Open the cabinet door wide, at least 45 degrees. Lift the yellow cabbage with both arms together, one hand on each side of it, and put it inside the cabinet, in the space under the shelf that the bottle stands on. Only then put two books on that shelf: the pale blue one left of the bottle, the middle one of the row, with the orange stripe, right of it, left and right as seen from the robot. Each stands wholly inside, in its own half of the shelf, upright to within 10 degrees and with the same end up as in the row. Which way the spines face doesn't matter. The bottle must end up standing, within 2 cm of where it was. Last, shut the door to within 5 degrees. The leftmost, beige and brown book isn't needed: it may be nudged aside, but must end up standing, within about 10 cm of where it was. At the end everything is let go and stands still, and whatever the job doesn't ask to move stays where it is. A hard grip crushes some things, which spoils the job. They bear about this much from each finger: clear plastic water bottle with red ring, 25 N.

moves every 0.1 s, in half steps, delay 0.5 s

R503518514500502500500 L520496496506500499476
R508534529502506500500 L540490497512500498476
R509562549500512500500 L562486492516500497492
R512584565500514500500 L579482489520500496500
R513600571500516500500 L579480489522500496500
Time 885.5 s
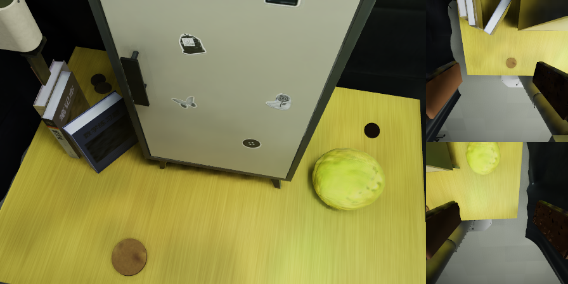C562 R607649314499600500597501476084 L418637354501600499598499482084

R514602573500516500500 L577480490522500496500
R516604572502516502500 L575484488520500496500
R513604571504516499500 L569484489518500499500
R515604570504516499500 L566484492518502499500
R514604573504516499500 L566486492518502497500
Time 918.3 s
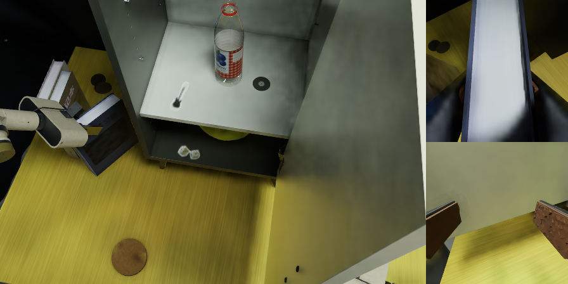C562 R551729299410506544544518588085 L422726381541581541570500429036

L500480502
L500492502
hold
hold
hold
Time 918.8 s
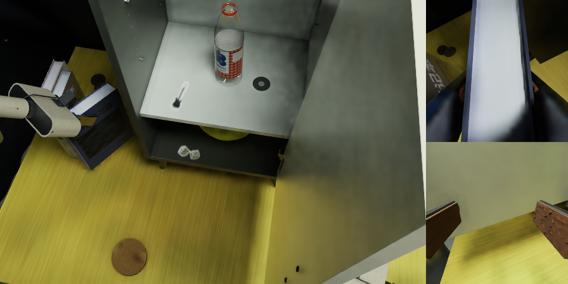C562 R551729299410506544544518588085 L422713381541582540570500429036

L503480507500496500490
L505460513500494500490
L506428523500492500490
L510404531500488498490
L513382536502484498490
L513370534502480500490
L513364528502478500490
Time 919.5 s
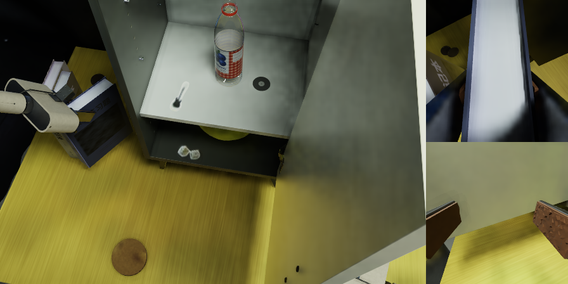C562 R551729299410506544544518588085 L422708383540582541572500431036

L514364522502474500490
L514364510502470500490
L514362497502468502490
L517364481502464502490
L518370466500460500490
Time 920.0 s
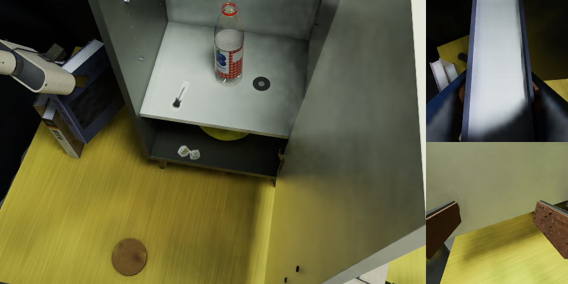C562 R551729299410506544544518588085 L424681390533582546582499443036

L524380445500460500490
L529388427500460500490
L541408413502460502490
L549424401505458503490
L557448394505462503490
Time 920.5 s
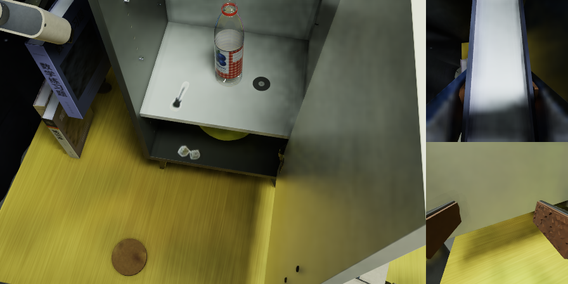C562 R551729299410506544544518588085 L426646388515583554596500473036

L565466390505466503490
L573482391504480501490
L577494392504490501490
L583506413500506502490
L592514436500520502490
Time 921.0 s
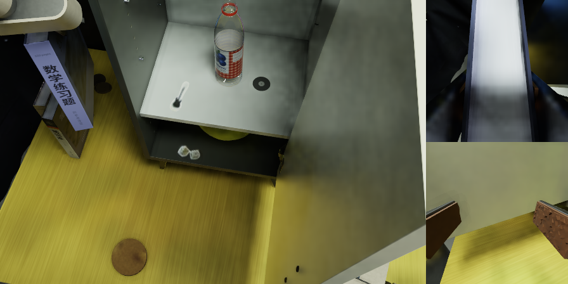C562 R551729299410506544544518588085 L437621362489583555598500519036

L590522489502534500490
L588528534502546502490
L573534574500538500490
L564540600500528500490
L554542612500520500490
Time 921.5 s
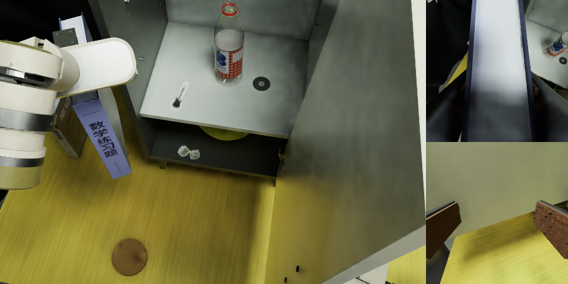C562 R551729299410506544544518588085 L458621336486582556597501523036

L546540615498514500490
L536540607498508500490
L531536600500504500490
L524530585
L518524574498502500490
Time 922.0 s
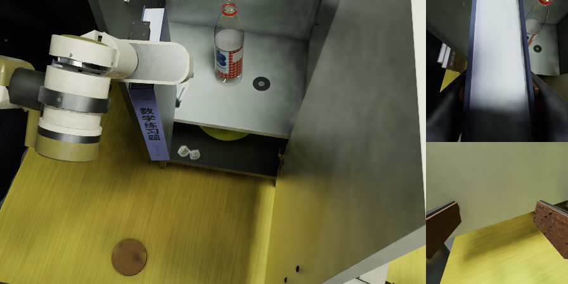C562 R551729299410506544544518588085 L479629357506581558599500489036

L515520558
L511516549500500498490
L509514539
L504510534500502500490
L502512524
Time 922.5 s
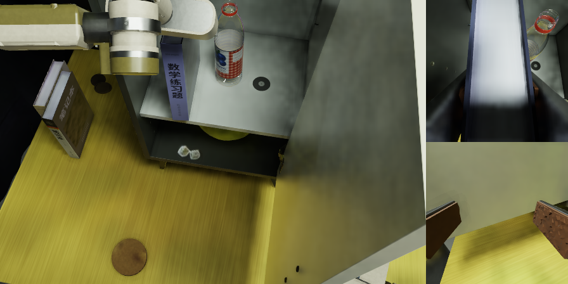C562 R551729299410506544544518588085 L486637381509582557599501484036

L501514514
L501514508
L501514506
L501508504
hold
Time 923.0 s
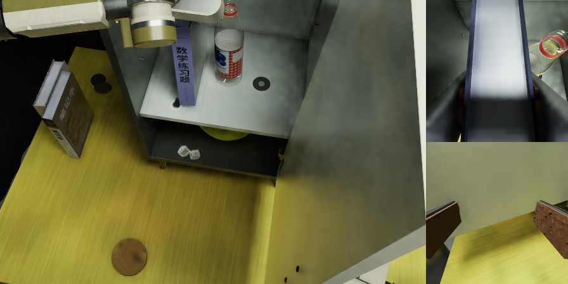C562 R551729299410506544544518588085 L489641392510582556598500482036

hold
hold
L498500500500500500523
L498498500500500500523
L500500500500500500514
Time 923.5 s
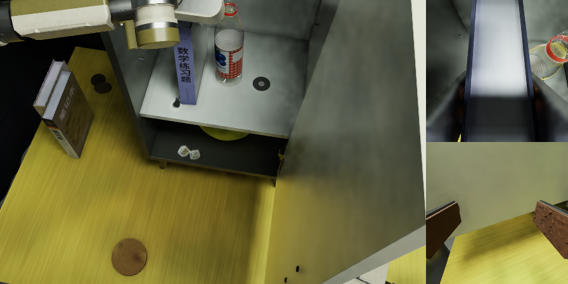C562 R551729299410506544544518588085 L489644394510582557598500482036

hold
hold
hold
L496494480
L493488461
L490484445
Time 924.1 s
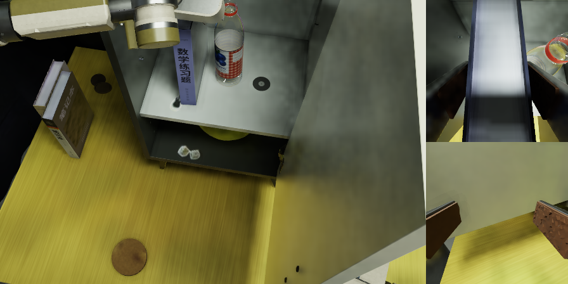C562 R551729299410506544544518588085 L489643394510581557598500482058

L488482437
L487478429
L488476423
L484488436500498500500
L481500451498494500500
L460528449490482500500
L438552442484472499500
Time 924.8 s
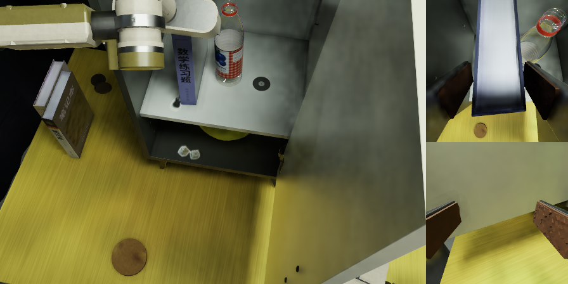C562 R551729299410506544544518588085 L487639379510582557598500482058

L422564443482470501500
L410570446480470504500
L402574457479474506500
L397576471478478510500
L396578489476484511500
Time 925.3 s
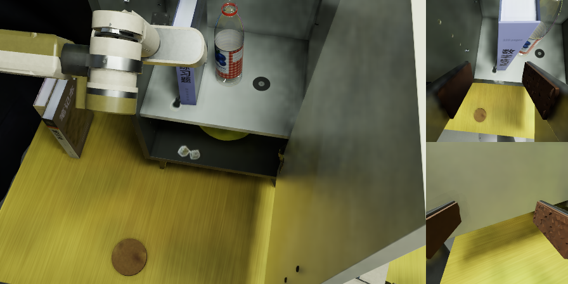C562 R551729299410506544544518588085 L477643363503585552600498496058

L397578505473492507500
L398582521476500502500
L400582533482508499500
L401582539487512496500
L407580544493514493500
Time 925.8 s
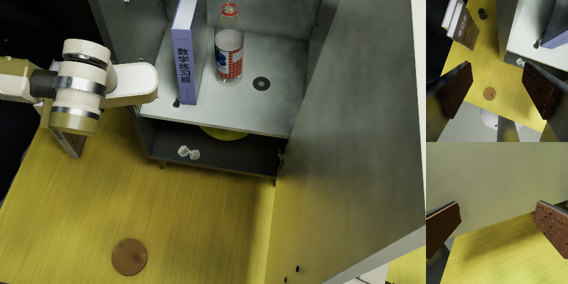C562 R551729299410506544544518588085 L450663353487593533598508517058

L405582548499514492500
L405584548502514491500
L405582548509516492500
L406580550513516492500
L416570542511514494500
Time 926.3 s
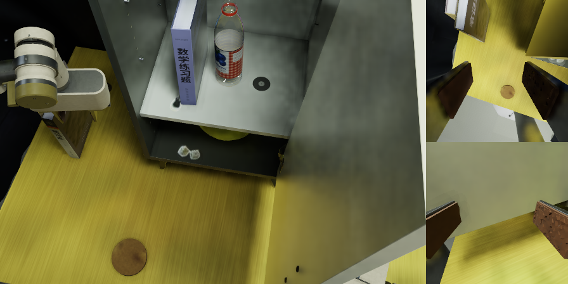C562 R551729299410506544544518588085 L427682361489597520599509508058

L425562534512512498500
L448546526510510498500
L464530513504506499500
L481514506
L494504501
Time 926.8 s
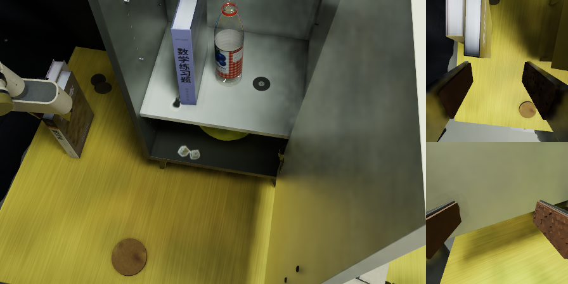C562 R551729299410506544544518588085 L402705377503596529599500490058

hold
hold
L501520504
L501538506
L501552508
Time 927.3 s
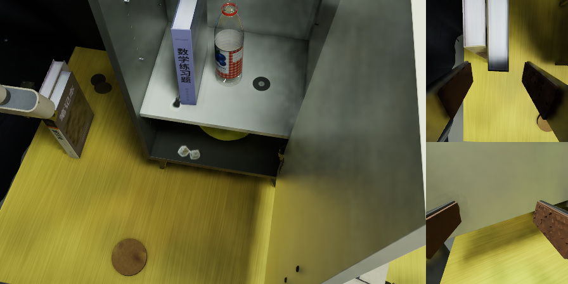C562 R551729299410506544544518588085 L394712380505594533599500484058

L502560510
L501558508
L501554506
L501542504
L501534504
L500518502
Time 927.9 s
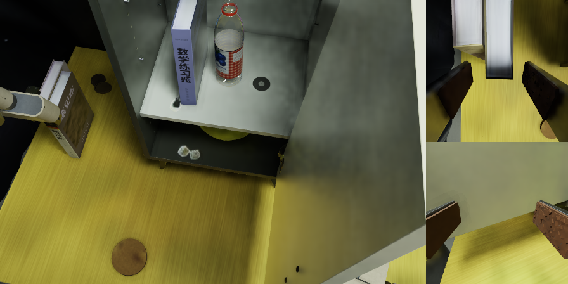C562 R551729299410506544544518588085 L395722383505594533599500484058

L502504500
L502500500
hold
L500500500502500500460
L500500500500500500460
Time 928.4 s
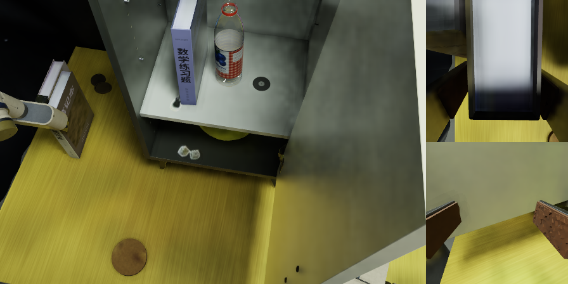C562 R551729299410506544544518588085 L394732384505594533599500484058

L500502500500500500464
L500500500502500500467
L500500498500500500467
L500500500500500500467
L500482500
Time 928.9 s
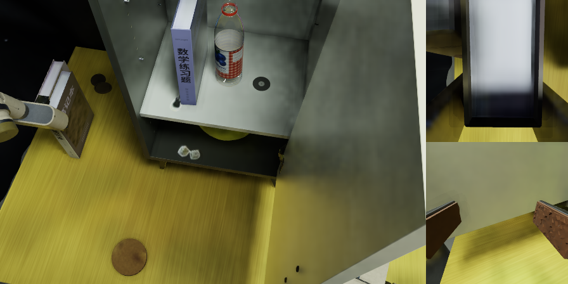C562 R551729299410506544544518588085 L395732384506594533599500483033

L502462498
L507446497
L512438498
L510448498
L506462499
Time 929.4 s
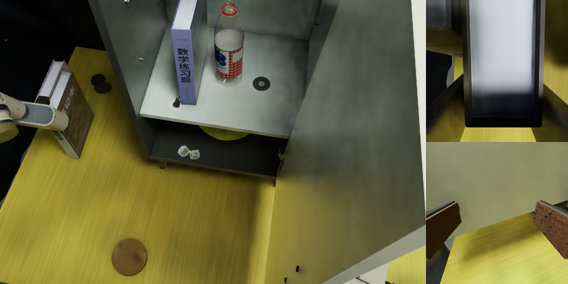C562 R551729299410506544544518588085 L395731383505594533599500484033

L504480501
L502494502
hold
hold
hold
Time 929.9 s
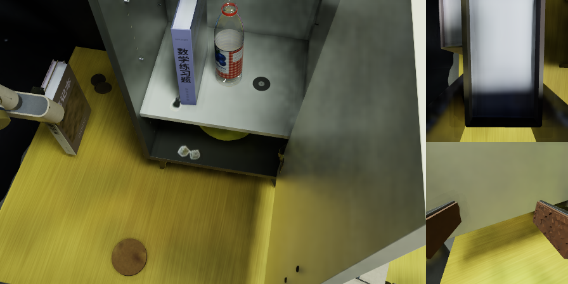C562 R551729299410506544544518588085 L397719382505594533599500484034

hold
L508480499500494500490
L520462496500488498490
L533432494500480500490
L543410488500474500490
L556392485502472500490
L561382480500466500490
L565380476502466500490
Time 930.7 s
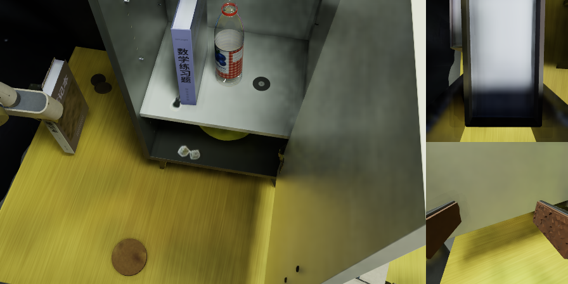C562 R551729299410506544544518588085 L398714382504594533599500489034

L564382470502466500490
L565388457500470500490
L566392449500472500490
L566400439500478502490
L566406431500484502490
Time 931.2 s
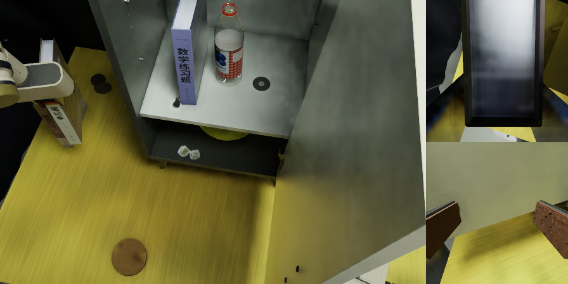C562 R551729299410506544544518588085 L410689376494595531598501518034

L573416423502488502490
L579424420504492501490
L582436415
L583444413504502499490
L587454412504506499490
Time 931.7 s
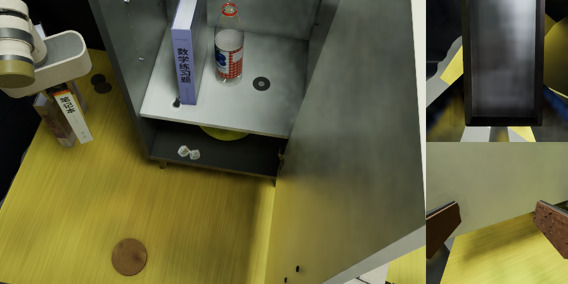C562 R551729299410506544544518588085 L428658360484595527589502546033

L589462412502510502490
L602470426502524502490
L613476440502536500490
L620486479502552502490
L625496515502568502490
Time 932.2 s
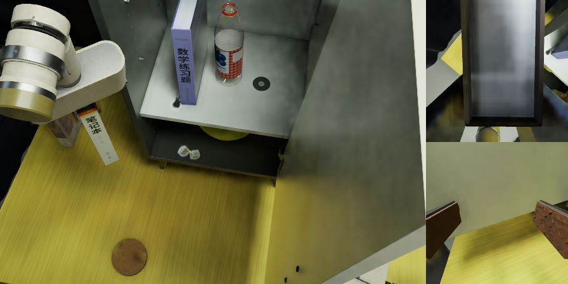C562 R551729299410506544544518588085 L448643339483594528587501549034

L622504542500564500490
L615510560500554500490
L607514573500542500490
L599518581500534500490
L585520584500522500490
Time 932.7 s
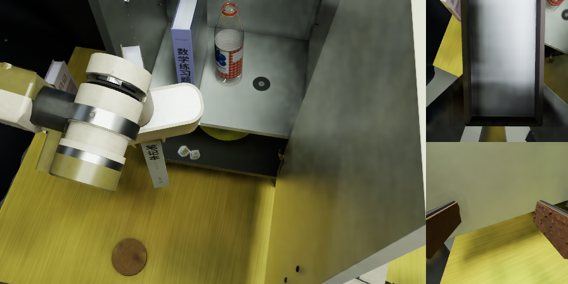C562 R551729299410506544544518588085 L478637325495594533599500515034

L571520584498514500490
L553520576498504500490
L537518568500494500490
L527514556500494500490
L521512547500494500490
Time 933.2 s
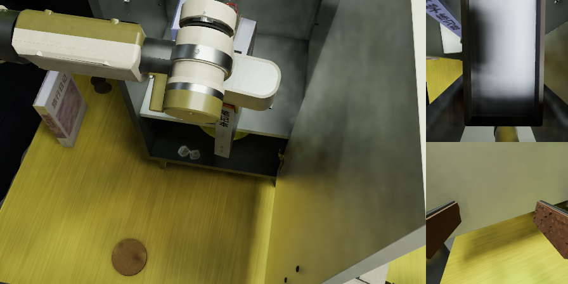C562 R551729299410506544544518588085 L508640344510594533596500471034

L516510540500492500490
L515508534
L510510522
L505512513500498500490
L501514508
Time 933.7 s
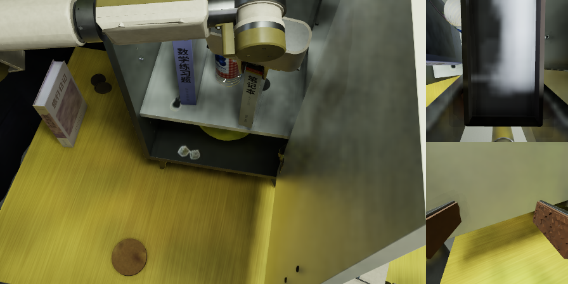C562 R551729299410506544544518588085 L519644363510594532595500470034

L501514506
L500508502
hold
hold
hold
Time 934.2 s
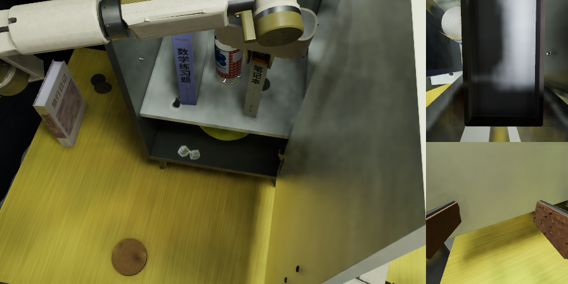C562 R551729299410506544544518588085 L522647370509594532596500473034

L500500500500500500525
L500500500500500500525
L500500502500500500515
hold
hold
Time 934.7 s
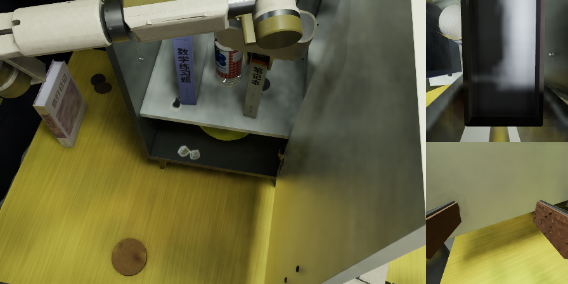C562 R551729299410506544544518588085 L522648371509594532596500473034

hold
L494490479
L488480459
L484478456
L480478459
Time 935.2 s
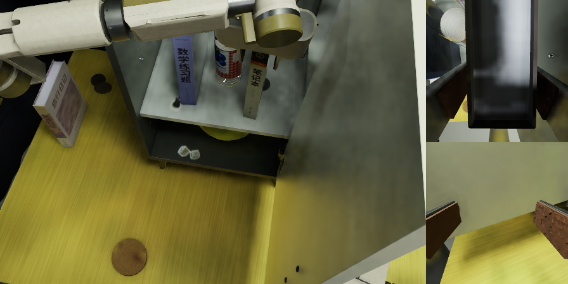C562 R551729299410506544544518588085 L522648371509594533596500474057

L450486471
L419490483500498502500
L391490484
L376490481500496500500
L368488480
L368488480502494498500
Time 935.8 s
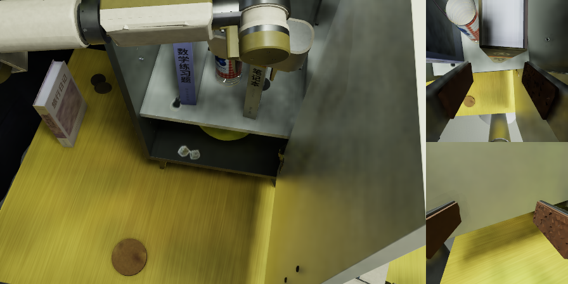C562 R551729299410506544544518588085 L516643360509594533596500473057

L367488484500492498500
L369488486
L366490491494494501500
L365492497490492502500
L370492502486494501500
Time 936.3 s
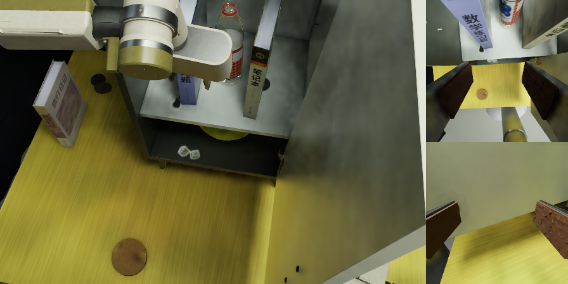C562 R551729299410506544544518588085 L483641354507594533597501477057

L369492506482494501500
L385492507482496501500
L402494508484498501500
L432496507490498500500
L456498504492498500500
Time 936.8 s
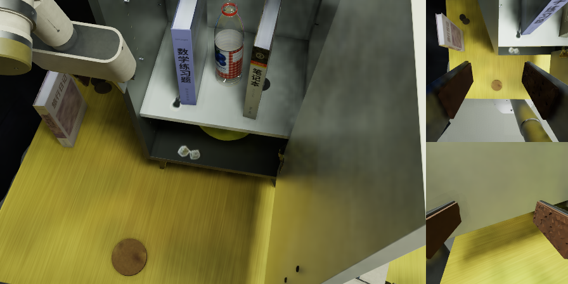C562 R551729299410506544544518588085 L447639352504596526598501481058

L478498502
L494500501
hold
hold
hold
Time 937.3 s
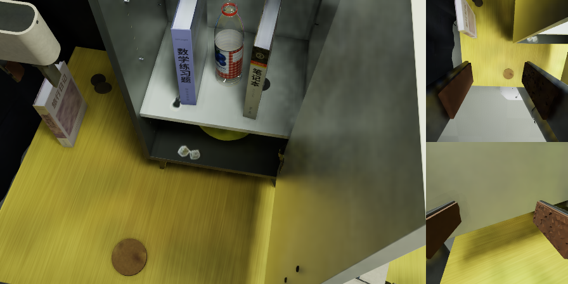C562 R551729299410506544544518588085 L424637353502599514598500482058

R485500505
R467500508
R461500507
R456500506
R456498504500504500500
R458498504500508500500
R454500507498512500500
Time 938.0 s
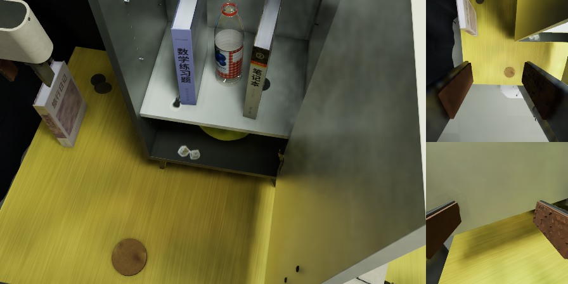C562 R549730300411507544545518588085 L423637353502599513599500483058

R449498512500516500500
R442498515500518502500
R439500520498520502500
R436500526498522502500
R434498529498522502500
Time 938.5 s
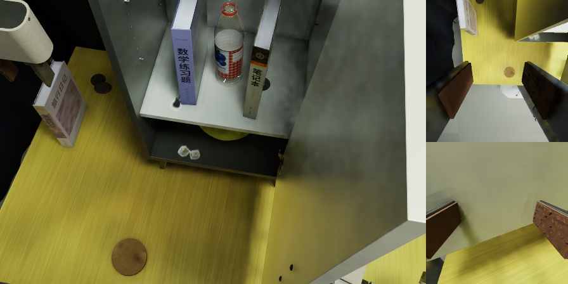C562 R539730302413508548549517585085 L423637353502599513599500483058

R435498535498522502500
R436498540498522502500
R440500548498522502500
R444500551498524502500
R447498555500526502500
